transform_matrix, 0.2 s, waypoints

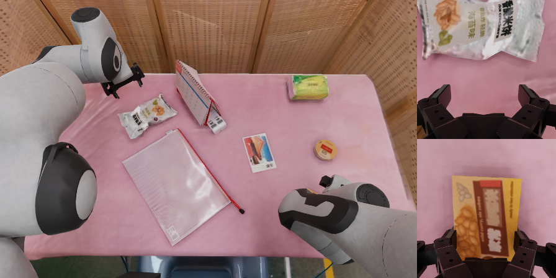R 318 -352 21, 0 0 -100, -47 -88 0, 64. L 720 293 94, 0 0 -100, -59 81 0, 85. Camera 242 -29 835, 37 2 -93, 4 -100 -1
right matrix: 0.882 -0.471 0.003 0.318 -0.471 -0.882 0.003 -0.352 0.002 -0.004 -1.000 0.021; gripper: 0.064
left matrix: -0.808 -0.589 0.002 0.720 -0.589 0.808 0.003 0.293 -0.003 0.001 -1.000 0.094; gripper: 0.085

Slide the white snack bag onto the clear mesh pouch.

right matrix: 0.882 -0.472 -0.002 0.316 -0.472 -0.882 0.002 -0.348 -0.003 -0.001 -1.000 0.035; gripper: 0.025
left matrix: -0.806 -0.591 0.001 0.720 -0.591 0.806 0.003 0.293 -0.002 0.002 -1.000 0.094
